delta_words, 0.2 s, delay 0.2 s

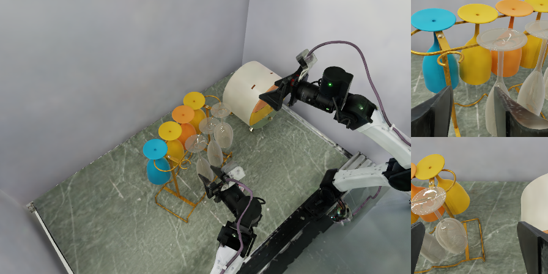R 202 712 670, -78 11 61, 62 17 76, 87. L 3 796 423, -61 -9 79, 79 -4 61, 38. Camera 1153, 0 82 57, 100 0 0

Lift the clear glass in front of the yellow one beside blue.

L right 11 down 2 away 16 tipaway 4 cw 4 close 1
